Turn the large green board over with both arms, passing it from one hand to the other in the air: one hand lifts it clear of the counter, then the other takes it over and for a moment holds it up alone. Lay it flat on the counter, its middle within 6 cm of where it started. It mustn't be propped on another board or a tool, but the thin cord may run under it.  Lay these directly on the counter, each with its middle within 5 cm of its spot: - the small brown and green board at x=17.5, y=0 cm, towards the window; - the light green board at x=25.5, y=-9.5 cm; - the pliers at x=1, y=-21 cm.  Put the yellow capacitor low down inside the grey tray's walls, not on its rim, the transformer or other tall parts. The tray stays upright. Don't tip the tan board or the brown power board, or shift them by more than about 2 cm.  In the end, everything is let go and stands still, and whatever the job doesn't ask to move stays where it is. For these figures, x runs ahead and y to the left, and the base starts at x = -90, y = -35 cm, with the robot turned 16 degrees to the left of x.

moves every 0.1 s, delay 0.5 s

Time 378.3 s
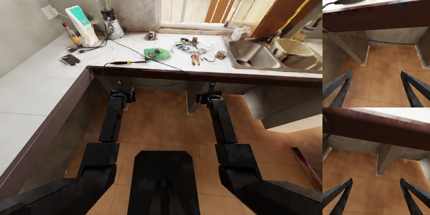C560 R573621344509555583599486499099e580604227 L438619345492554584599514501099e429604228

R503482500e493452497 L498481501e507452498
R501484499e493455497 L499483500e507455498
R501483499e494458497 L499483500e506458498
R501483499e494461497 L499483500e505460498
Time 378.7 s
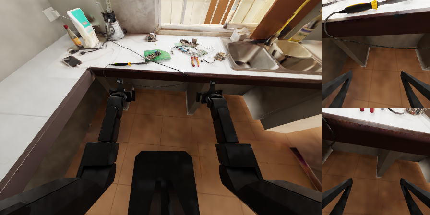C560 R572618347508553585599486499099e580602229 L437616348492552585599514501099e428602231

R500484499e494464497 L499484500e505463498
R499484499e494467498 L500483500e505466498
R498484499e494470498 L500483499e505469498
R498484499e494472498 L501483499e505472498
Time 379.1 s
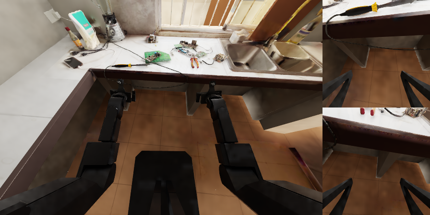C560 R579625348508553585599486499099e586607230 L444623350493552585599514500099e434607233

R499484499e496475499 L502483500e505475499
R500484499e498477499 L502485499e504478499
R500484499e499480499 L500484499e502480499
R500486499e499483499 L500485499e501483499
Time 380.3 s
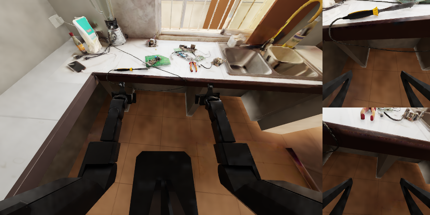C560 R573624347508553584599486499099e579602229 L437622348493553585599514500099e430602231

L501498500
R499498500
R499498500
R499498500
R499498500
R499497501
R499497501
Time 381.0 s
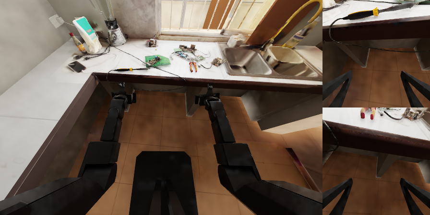C560 R573625346508554584599486499099e580602229 L437622348493552585599514500099e428602230

R500497501
R496484496497495500500 L506486493497508500500
R493470491494490500500 L512473486493515500500
R494448489495485500500 L508451482493521503500
R501437486493482498500 L506439480493526504500
R501430488493482497500 L509434481493528504500
R499426492495482498500 L512432485494527504500
R497424494496482499500 L512430488495527504500
R499430491494482498500 L513435484494528504500
R500440493496485498500e543463532 L508446487495523505500e454454537
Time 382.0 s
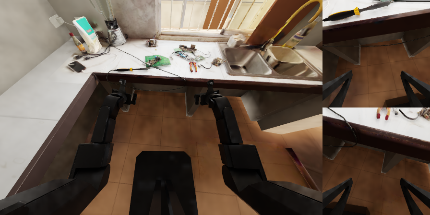C560 R566614338488568573597492523099e586599230 L446612338519566573594508468099e420598231

R502450497498489497500e544460528 L506455491496518505500e457451533
R505475496498492494500 L498476494498510506500
R504487502501498497500 L497488502502503503500
R503495501 L497497501
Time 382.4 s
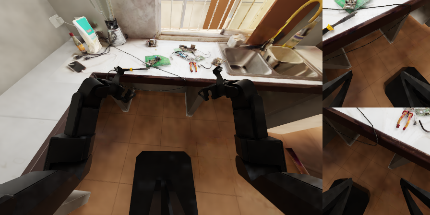C560 R561591331468577555587501550099e598591238 L454589328545576547573499431099e404588240

R502495501 L498497501
R502495501 L497497501
R502495501 L497498501
R502495501 L497498501
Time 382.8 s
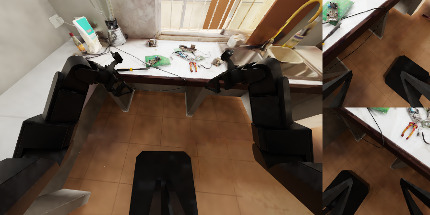C560 R561579330464579550582500558099e608583246 L456578326550578537561499421099e394577249

R503495502 L497498501
R503496501 L497497501
R502498500 L498497501
L499497502
L500497501
L500498501
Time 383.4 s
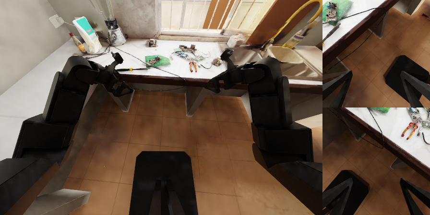C560 R561578331465579550582500558099e608583246 L456579325550579537560499420099e394577249

hold
hold
B505501499
B510502499
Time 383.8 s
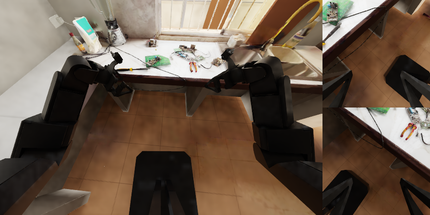C560 R561578331465579551582499558099e608582246 L456578326550579537560500420099e394577249

B515502499
B519503500
B520503500
B520504500
B520504500
B520504500
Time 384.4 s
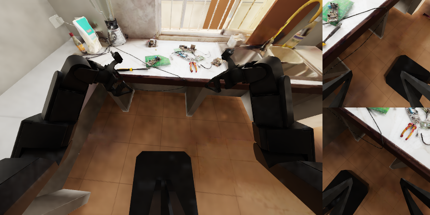C560 R562578331465579551582499558099e608582247 L456578327550579537560500420099e393577251

B520504500
B521503500
B521503500
B521503500
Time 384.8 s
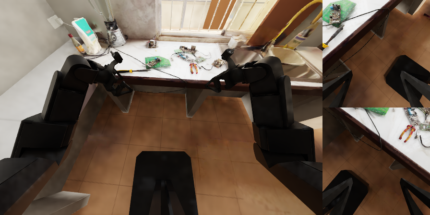C560 R558584335465579551582499557099e604588250 L452584331550579537560500420099e389583255

B521504500
B520504500
B520504500
B520504500
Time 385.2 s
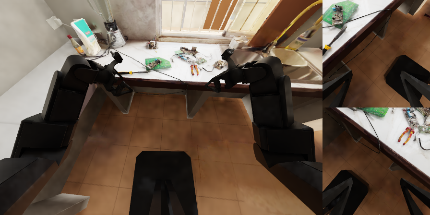C560 R565581337465579551582499557099e612586252 L460582334550579537560500420099e397580258

B520504500
B520504500
B520504500
B520503500
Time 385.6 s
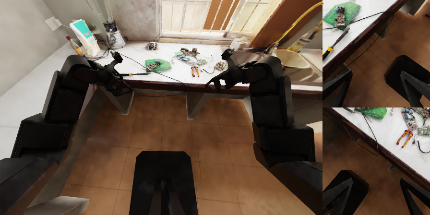C560 R561583333465579551582499557099e607588247 L455583329550579537559500420099e392582253

B521503500
B521503500
B521504500
B521504500
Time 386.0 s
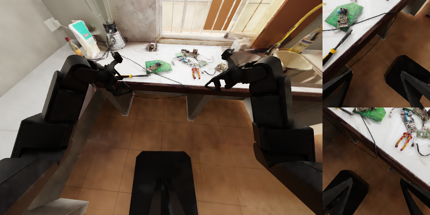C560 R563583335466579551582499557099e609587250 L457583332550579537559500419099e394582257

B520504500
B520504500
B520504500
B520504500
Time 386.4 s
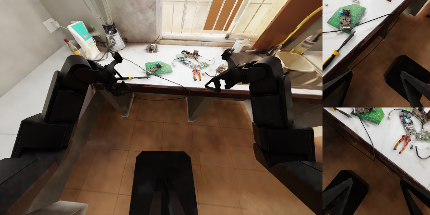C560 R565583336465579551582499557099e611587251 L459583332550579537560500420099e396581256

B520503500
B520503500
B521503500
B521504500
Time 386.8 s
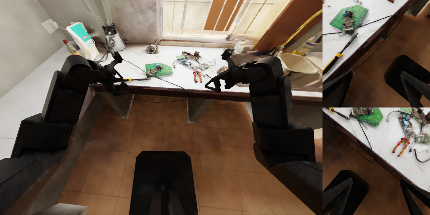C560 R563585339465579551582499557099e610589254 L458585334550579537560500420099e395584258

B521504500
B520504500
B520504500
B520504500
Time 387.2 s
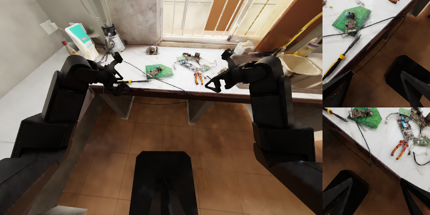C560 R563580337464579550581499558099e611584252 L458580331549579538561500421099e396578254

B520504500
B520503500
B521503500
B521503500
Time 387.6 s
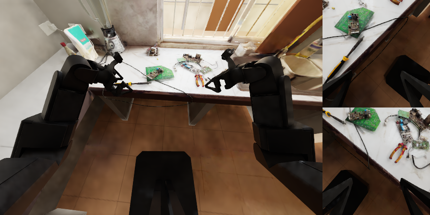C560 R562582340464579550580499559099e611587256 L456582333549579538562500421099e396581256

B521504500
B521504500
B520504500
B520504500
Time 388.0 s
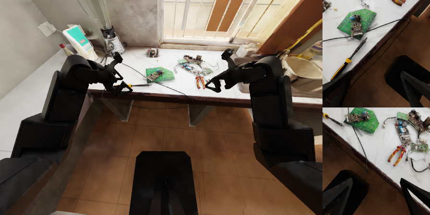C560 R562581334466579551582499557099e608585248 L457581330550579536559500419099e393580255

B520504500
B520504500
B520504500
B520503500
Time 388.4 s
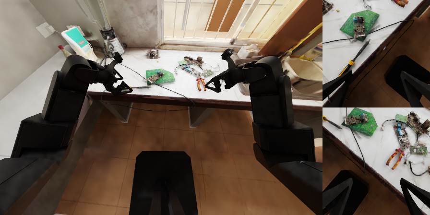C560 R564583336464579550581499559099e612588252 L459583330549579538561500421099e397582253

B520503500
B520503500
B521504500
B521504500
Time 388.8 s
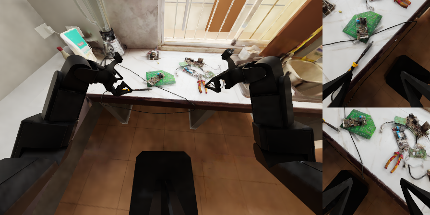C561 R566583334465579551582499557099e612587250 L460583330550579537560500420099e397581255

B521504500
B521504500
B520504500
B520504500
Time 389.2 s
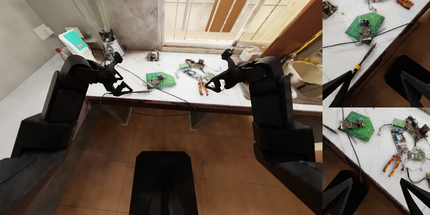C560 R562583335465579551582499557099e608587250 L456583330550579537560500420099e393582255

B520504500
B520503500
B520503500
B520503500
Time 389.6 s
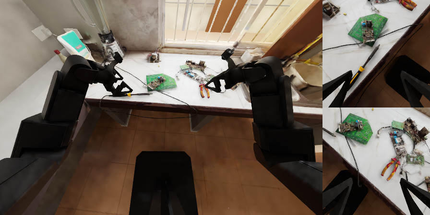C560 R565582336466579551582499557099e611587250 L459583332550579537559500419099e396581257

B520504500
B521504500
B521504500
B521504500
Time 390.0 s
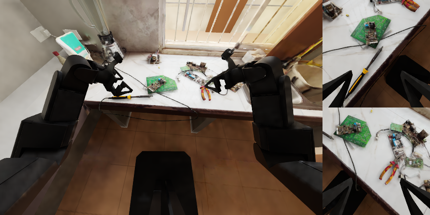C560 R560586337465579550581499558099e608590253 L455586332549579537561500421099e392584255

B521504500
B520504500
B520503500
B520503500
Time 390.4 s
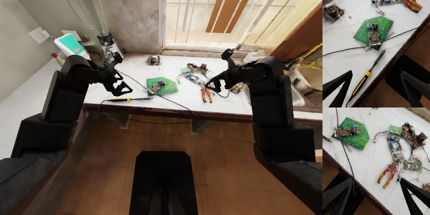C560 R565581338466579551583499556099e611585252 L460581334550579536559500419099e396579259

B520503500
B520504500
B520504500
B521504500
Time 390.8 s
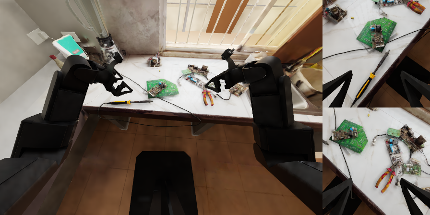C560 R564581336465579551582499558099e611586252 L459581332550579537560500420099e396580256

B521504500
B521504500
B521504500
B520503500
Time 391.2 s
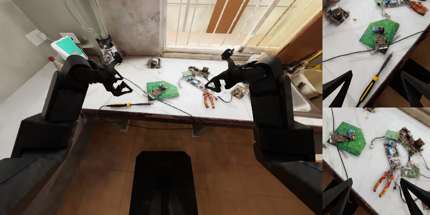C560 R563583336465579551582499558099e610587252 L458583332550579537560500420099e395582256

B520503500
B520503500
B520504500
B520504500
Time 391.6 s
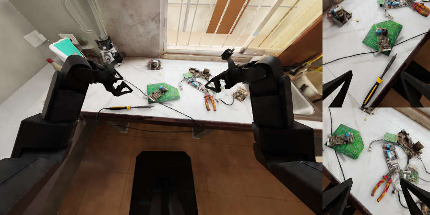C560 R564583336465579550581499558099e612588252 L459583331549579537561500421099e397582254

B520504500
B520504500
B521504500
B521504500
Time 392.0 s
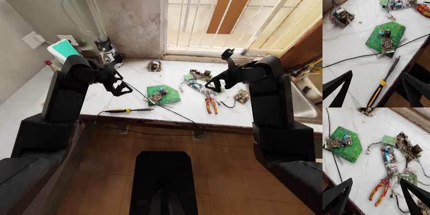C560 R564579337465579551582499557099e610583252 L458579332550579537560500420099e395578256

B521504500
B521503500
B520503500
B520503500
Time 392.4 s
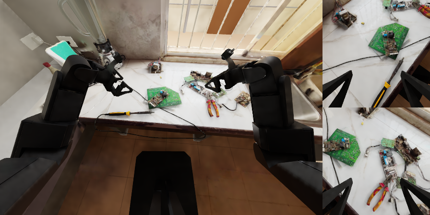C560 R566583335465579551582499557099e612587251 L460583331550579537560500420099e397581255

B520504500
B520504500
B520504500
B520504500
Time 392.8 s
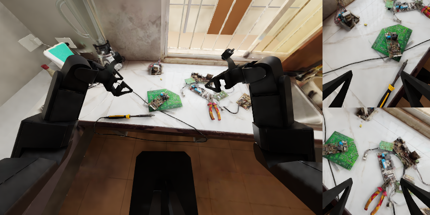C560 R564585338465579550582499558099e611589253 L459585333549579537560500420099e396584256

B520504500
B521503500
B521503500
B521503500
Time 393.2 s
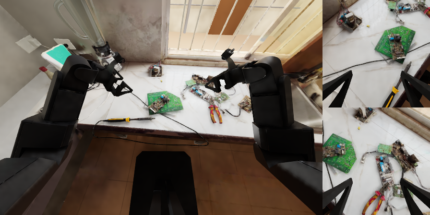C560 R564583335465579550581499558099e611587250 L458583330549579537561500420099e396582253

B521504500
B520504500
B520504500
B520504500
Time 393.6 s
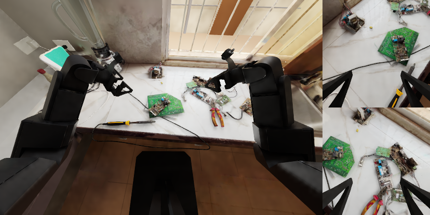C560 R565583338464579550581499558099e613588254 L460583332549579538561500421099e398582255

B520504500
B520504500
B520504500
B520503500
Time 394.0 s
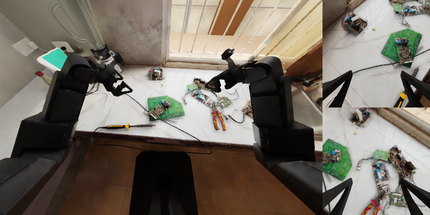C560 R566583337465579551582499558099e613587252 L460583332550579537560500420099e398582256

B516503500
B511502500
B506501500
hold
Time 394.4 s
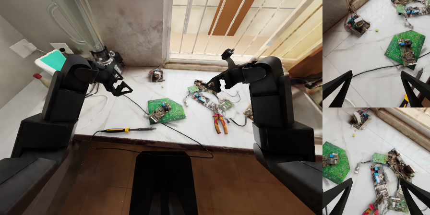C560 R563582335465579550582499558099e610587251 L458582330549579537560500420099e395581254

hold
hold
R498505505500490497500
R496512509499480494500
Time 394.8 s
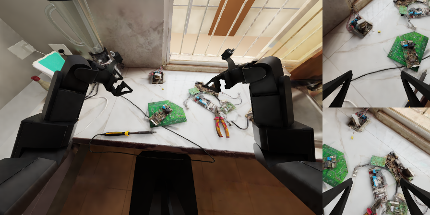C560 R564583338465579550581499558099e611588253 L458584332549579537561500420099e396582256

R503520517496476490494e529457528
R505522521495474489494e528450536
R509526520494474486492
R503525521494474489500
R499526521494473490494e493462547
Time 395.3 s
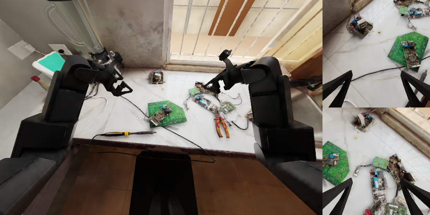C560 R560585337459580545570496571099e614583257 L458584332549579537561500420099e396582256

R494524522495473491500e485462551
R497524521495473488494
R494525522495473489495
R490524521495473490493
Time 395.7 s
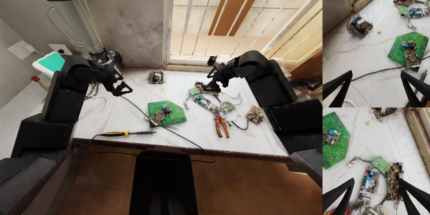C560 R560593343459588523531489595089e619568271 L458584332549579537561500420099e396582256

R489522520495474491500e463436553
R499516514497482491500e474445537
R499520511499489494500e476467525
R497518501499494495500
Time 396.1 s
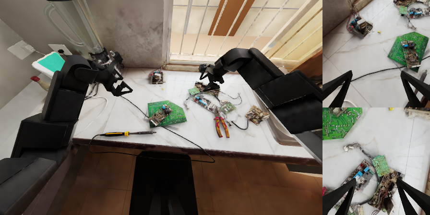C560 R559602349468595503484492598081e612554288 L458584332549579537561500420099e396582256

R500510497499499497500
R501502501
hold
R499502499
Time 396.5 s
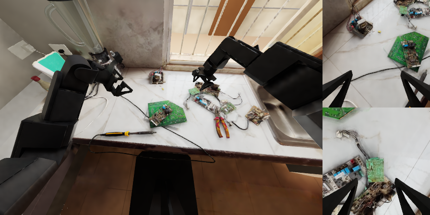C560 R556611355475597492460497591077e603541302 L458584332549579537561500420099e396582256

R499502499
R499502499
hold
hold
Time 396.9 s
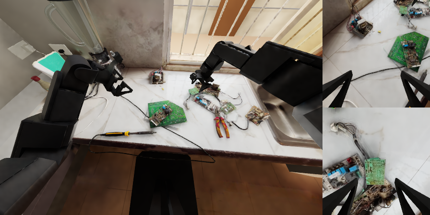C560 R557614355479597491458499591077e600539304 L458584332549579537561500420099e396582256

R498499500
R498499500
R498499500
R498499500
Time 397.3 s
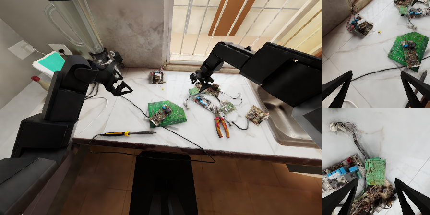C560 R557614355479597491458499591077e600539304 L458584332549579537561500420099e396582256

hold
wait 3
R500507500499499499500
R499515499
R501516499
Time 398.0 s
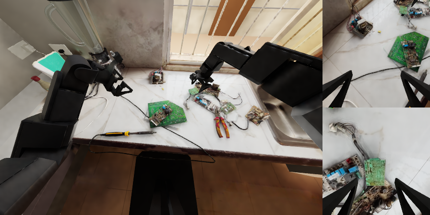C560 R556614355478597491459499591077e599540304 L458584332549579537561500420099e396582256

R502512499e493493505
R505509499e495489505
R508502501500499497500
R505494507
R502492507
R502493506
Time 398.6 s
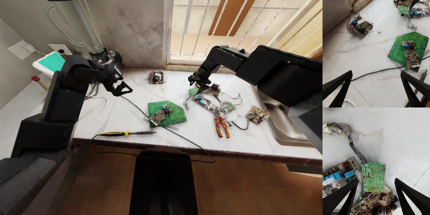C560 R554620354476597490458499591077e597540305 L458584332549579537561500420099e396582256

R502492506
R502493506
R501494505
R501497502
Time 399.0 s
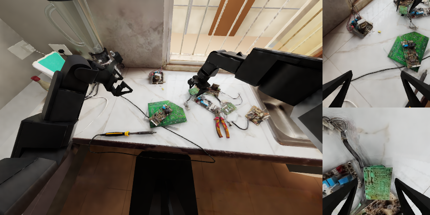C560 R555623353478597488458501591077e596539306 L458584332549579537561500420099e396582256

hold
hold
hold
hold
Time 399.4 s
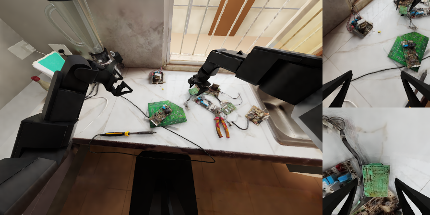C560 R556621354478597489458500591077e596538306 L458584332549579537561500420099e396582256

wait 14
R500498500500500500460
R500498500500500500460
R500498500500500500474
R500499500500500500490
R499499500500500500490
R500499500500500500490
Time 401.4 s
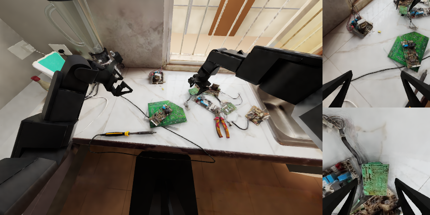C560 R556621354478597490457500590062e596538306 L458584332549579537561500420099e396582256

R499485500
R499471500
R487469510500509502490
R479473519502517502490
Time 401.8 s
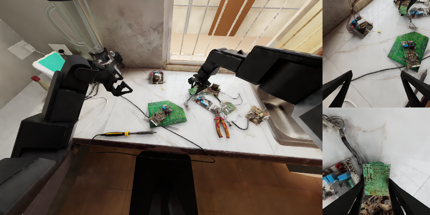C560 R556621354479597490457500590047e596537306 L458584332549579537561500420099e396582256

R472494526501525503490e482504507
R466515523498529503490e472507511
R488531511496516496490
R493531503498506501490
R502528497497503500490
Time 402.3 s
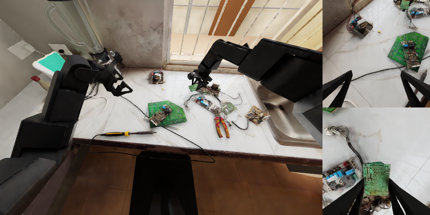C560 R553609359481598494468499595047e595536307 L458584332549579537561500420099e396582256

R503523493497501499490
R501512496
R499507495
R500507495
